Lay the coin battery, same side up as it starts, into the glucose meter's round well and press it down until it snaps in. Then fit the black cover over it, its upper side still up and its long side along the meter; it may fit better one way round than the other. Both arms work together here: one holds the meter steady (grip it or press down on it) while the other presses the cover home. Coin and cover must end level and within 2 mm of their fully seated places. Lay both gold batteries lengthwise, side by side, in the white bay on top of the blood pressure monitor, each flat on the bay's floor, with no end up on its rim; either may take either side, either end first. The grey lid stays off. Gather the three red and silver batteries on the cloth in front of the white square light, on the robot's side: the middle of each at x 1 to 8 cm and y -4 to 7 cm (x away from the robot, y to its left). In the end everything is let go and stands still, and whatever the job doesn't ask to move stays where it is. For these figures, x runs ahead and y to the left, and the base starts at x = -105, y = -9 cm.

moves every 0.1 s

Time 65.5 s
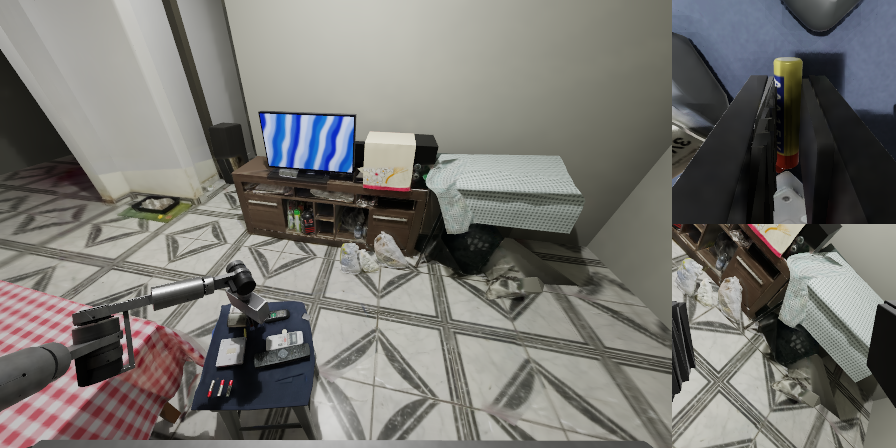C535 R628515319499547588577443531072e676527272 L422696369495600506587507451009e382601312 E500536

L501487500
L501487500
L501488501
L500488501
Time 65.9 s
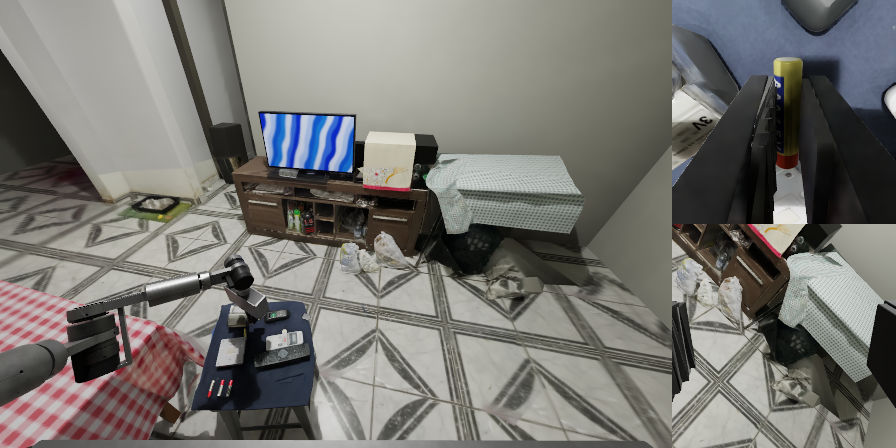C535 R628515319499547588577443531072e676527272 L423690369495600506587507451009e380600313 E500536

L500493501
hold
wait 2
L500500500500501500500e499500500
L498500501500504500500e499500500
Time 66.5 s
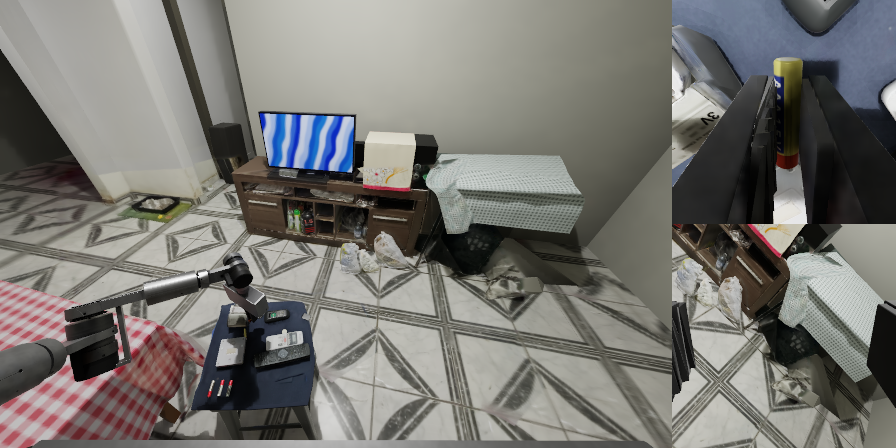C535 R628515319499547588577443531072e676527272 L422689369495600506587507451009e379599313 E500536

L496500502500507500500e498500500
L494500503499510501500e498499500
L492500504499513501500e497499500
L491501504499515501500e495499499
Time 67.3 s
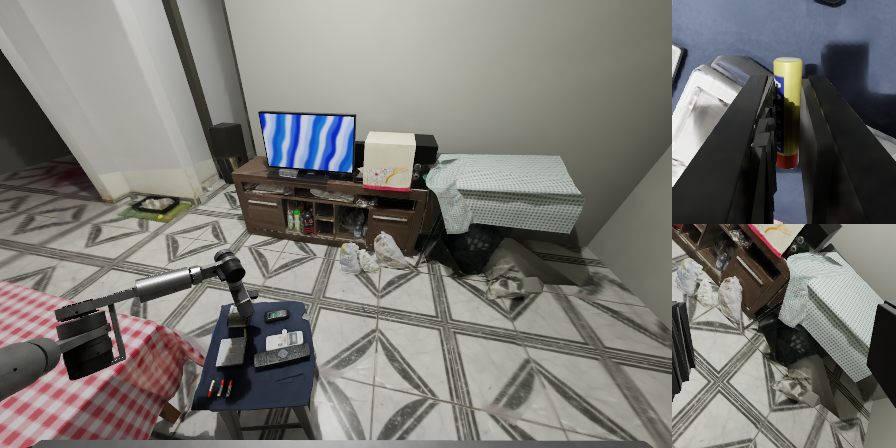C535 R628515319499547588577443531072e676527272 L415688373496600507553508415009e376598313 E500536

L487500505499519501500e496498500
L488500506499519501500e496498500
L488499505499518501500e496498500
L489499505500517501500e496498500
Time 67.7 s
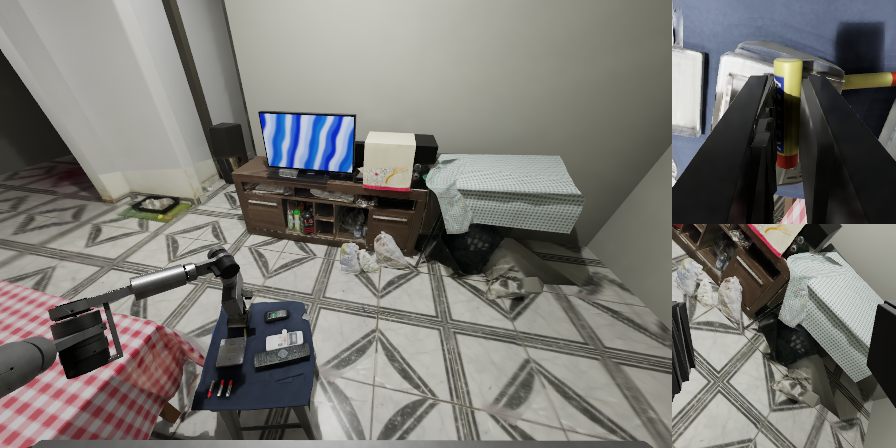C535 R628515319499547588577443531072e676527272 L411688375497600507529507404009e374597312 E500536

L490500504500516501500e496498500
L491500503499513501500e497499500
L493499503499510501500e498499500
L495499502500508500500e498499500
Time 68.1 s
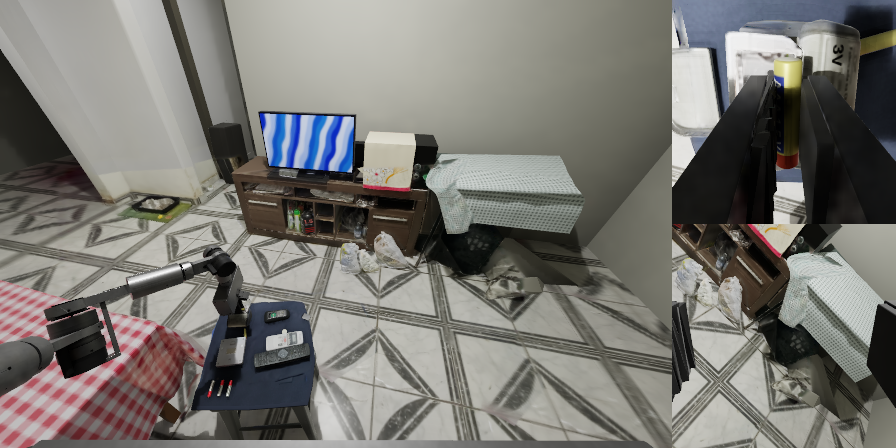C535 R628515319499547588577443531072e676527272 L407688376497600507508507401009e372597312 E500536

L497500501500505500500e498500499
Le500500500
hold
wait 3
L501503501
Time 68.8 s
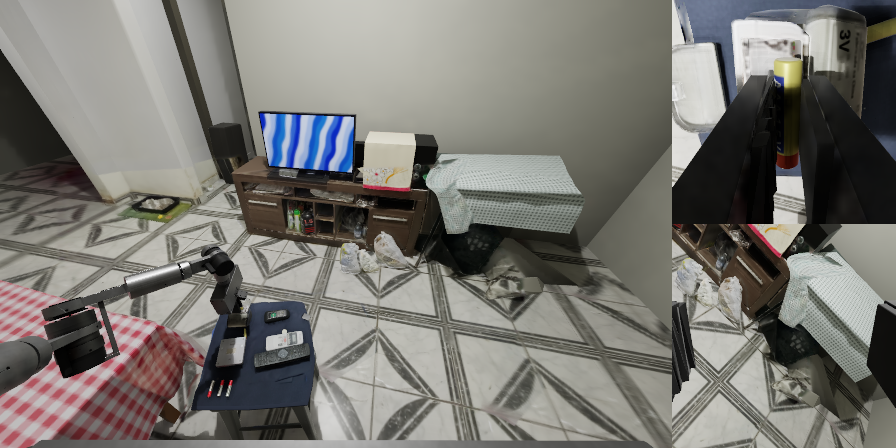C535 R628515319499547588577443531072e676527272 L405688377497600507504507400009e372596312 E500536

L502505501
L502504501
L501503501
L500502500
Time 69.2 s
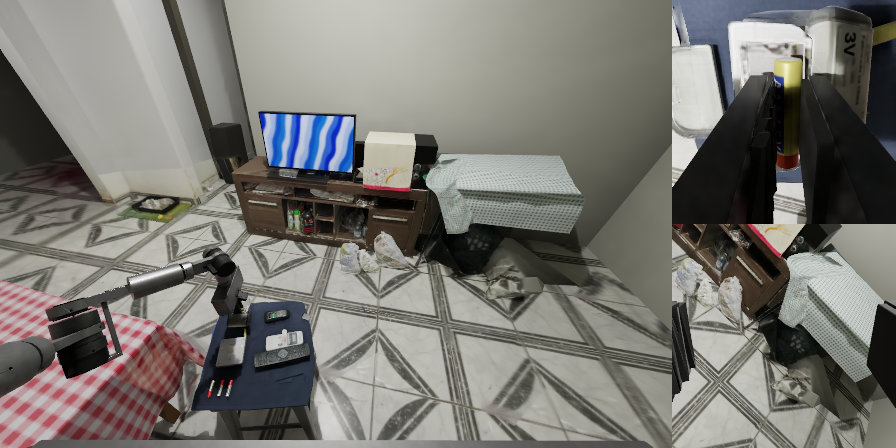C535 R628515319499547588577443531072e676527272 L405690377497600507504507400009e373597312 E500536

L500502500
L500502500
hold
hold
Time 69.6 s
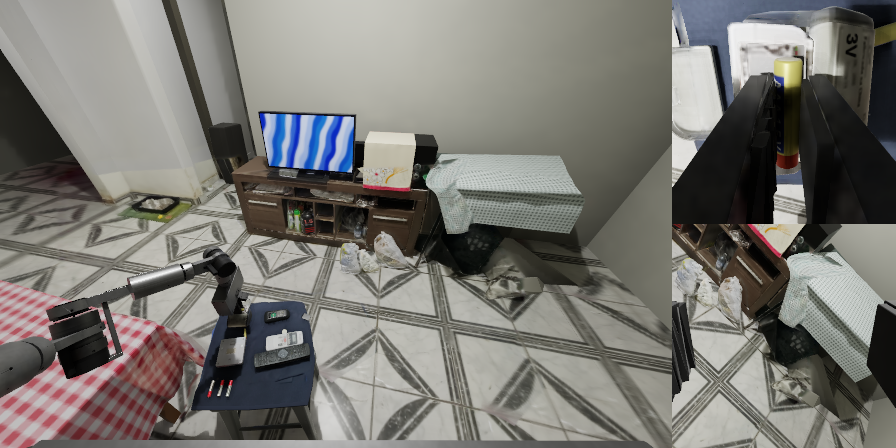C535 R628515319499547588577443531072e676527272 L406690377497600507504507400009e373597312 E500536

L500501500500500500507
L500501500500500500507
hold
hold
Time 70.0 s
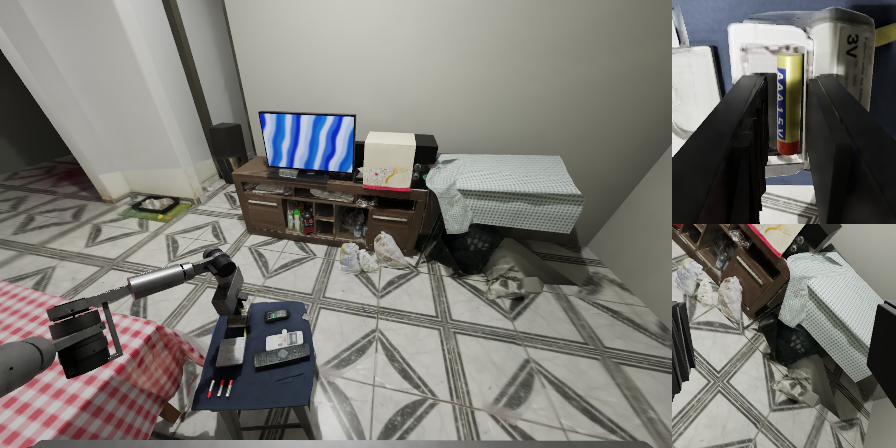C535 R628515319499547588577443531072e676527272 L406690377497600507504507400015e373597312 E500536

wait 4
L500494500
L500488500
L501490500500500500508
L501494501501500500508
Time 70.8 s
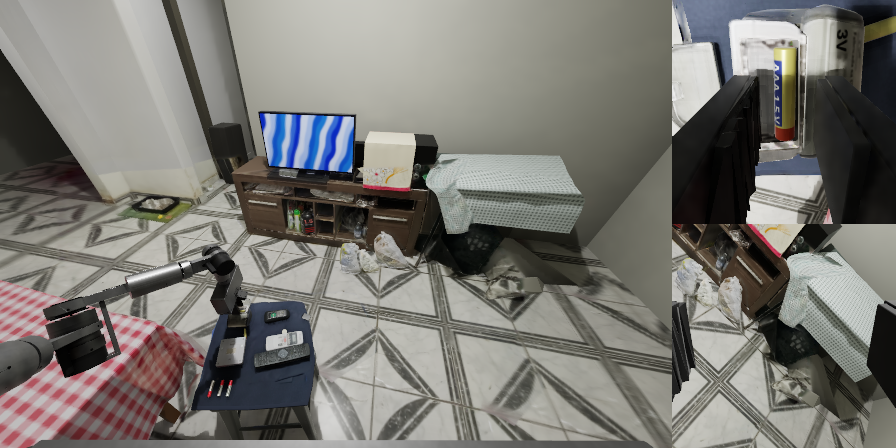C535 R628515319499547588577443531072e676527272 L405688377496600507504507400022e372596312 E500536

L501497500
hold
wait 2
L500500500500501500500e501500501
L501501498499506500500e500500500
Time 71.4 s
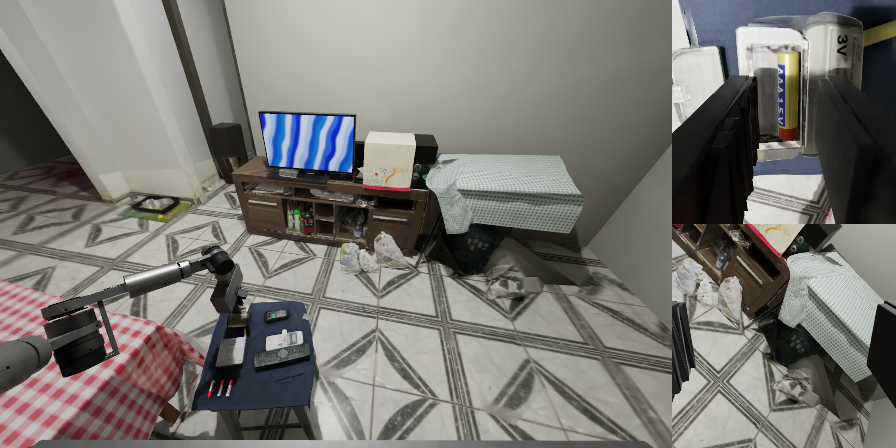C535 R628515319499547588577443531072e676527272 L406686377497600507504508400023e372596312 E500536

L502502496499512501500e500501499
L503502494500517502500e498502498
L504503491499522502500e497502497
L504503490499525502500e497502497
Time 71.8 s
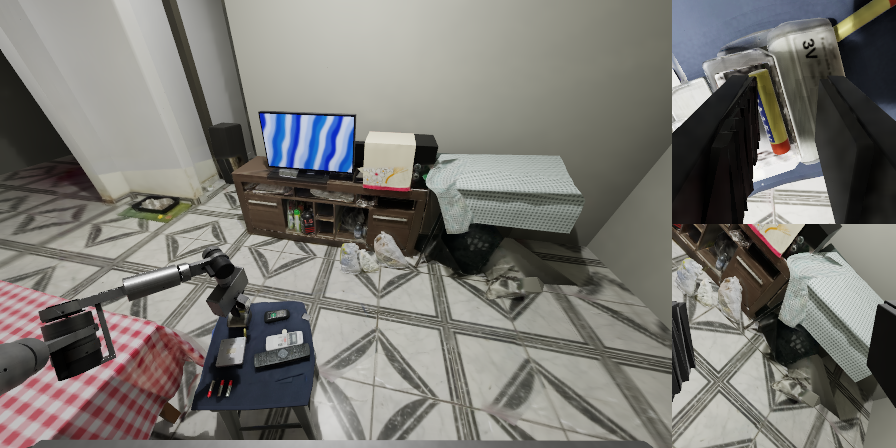C535 R628515319499547588577443531072e676527272 L408687374496600507473506404023e371597311 E500536

L505503489499527503500e497502496
L506504487498529503500e497502496
L506504487498530502500e496502496
L505503487499529502500e495502495
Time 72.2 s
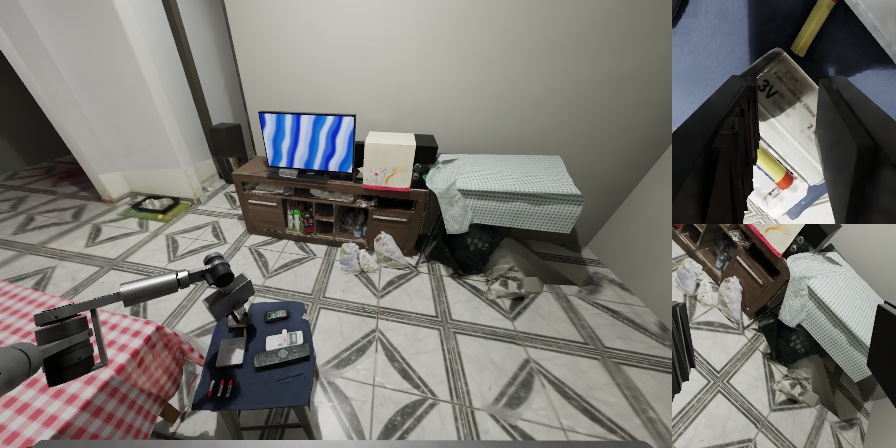C535 R628515319499547588577443531072e676527272 L410689369496600507433503426023e369598310 E500536

L505503487499528502500e496502496
L505504488498526502500e498502496
L504503489499522502500e498502497
L504502491499518501500e498501497
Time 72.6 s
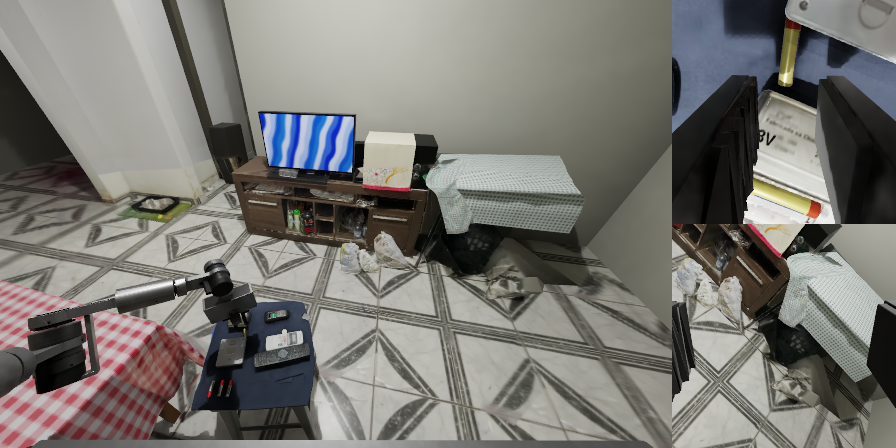C535 R628515319499547588577443531072e676527272 L412690364496600507410500456023e368598308 E500536

L503502492499514501500e499501498
L502501496500508501500e499501499
Le500500500
hold
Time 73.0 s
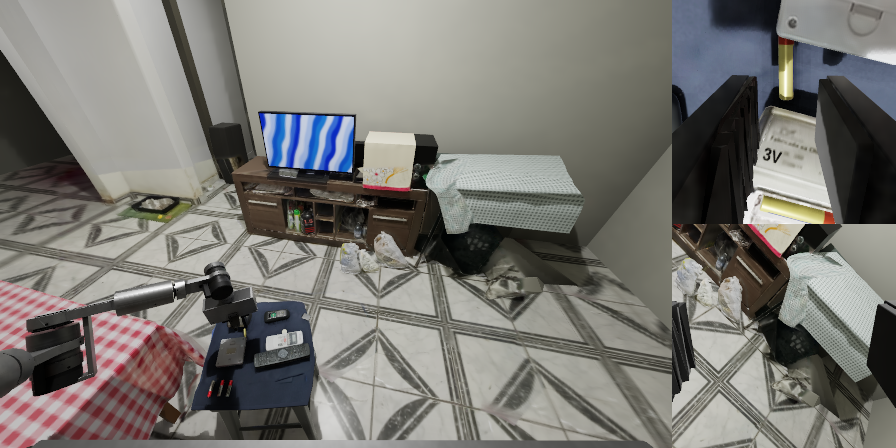C535 R628515319499547588577443531072e676527272 L413690362496600507406498465023e367599307 E500536

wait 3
L501502500
L501505501
L502506501499499500500
L503505501
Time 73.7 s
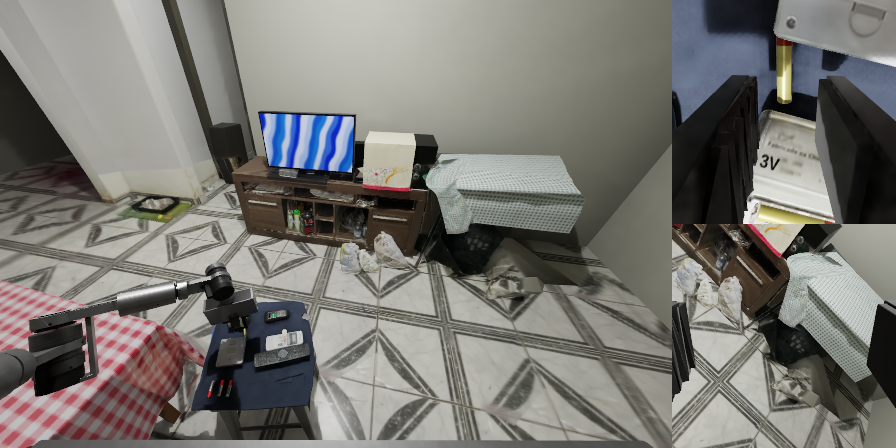C535 R628515319499547588577443531072e676527272 L413692362495600507407498465023e368599308 E500536

L502503501
L501503500
L500505500
L500504500
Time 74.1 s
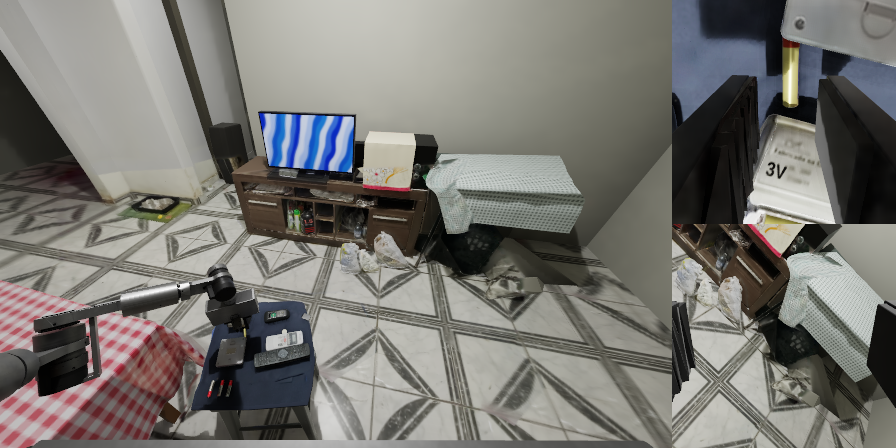C535 R628515319499547588577443531072e676527272 L414693363495600507407498464023e369600308 E500536

L500504500
L500504500
L500504500
L500503500
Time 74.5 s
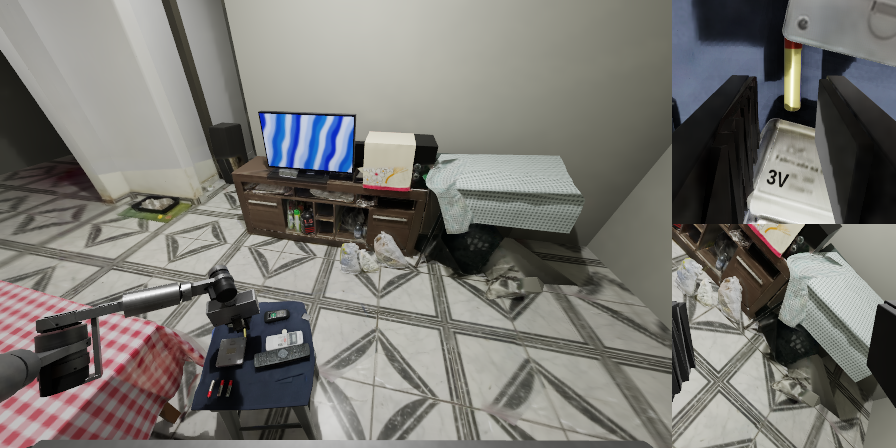C535 R628515319499547588577443531072e676527272 L414695363496600507407498464023e370600308 E500536

L499503500
L500503500
L500502500
L500502500
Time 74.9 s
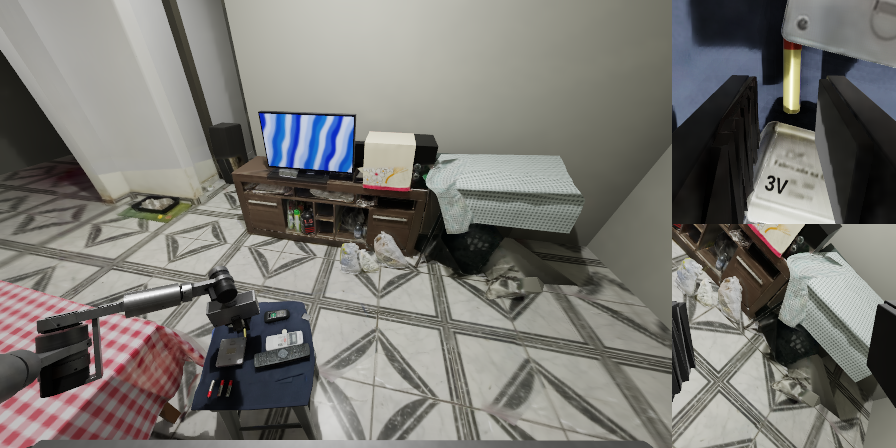C535 R628515319499547588577443531072e676527272 L414696363496600507407498464023e370600308 E500536

L500503500
L500502500
L500502500
L500503500
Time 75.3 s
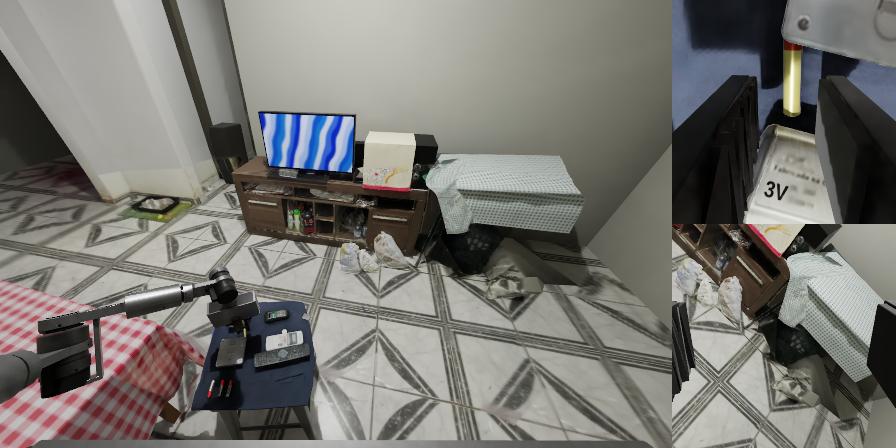C535 R628515319499547588577443531072e676527272 L414697363496600507407498464023e371600308 E500536

L500503500
L499502500
L500502500
L500502500
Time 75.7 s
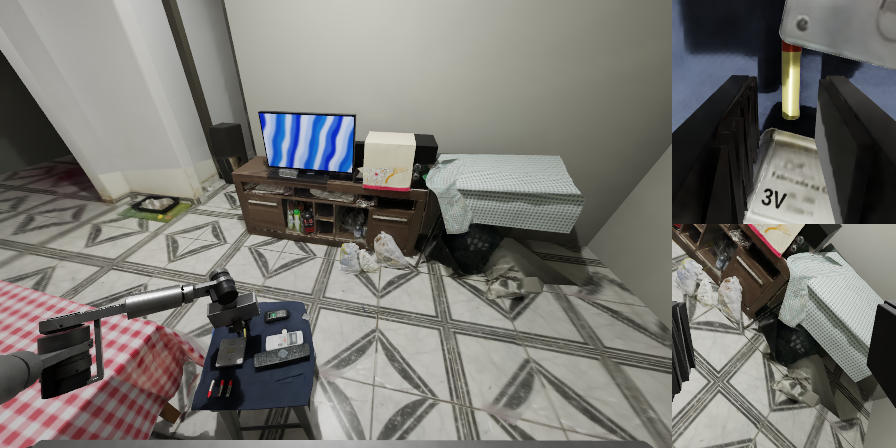C535 R628515319499547588577443531072e676527272 L413698363496600507407498464023e371601307 E500536

hold
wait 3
L500502499
L500504499
L499507500
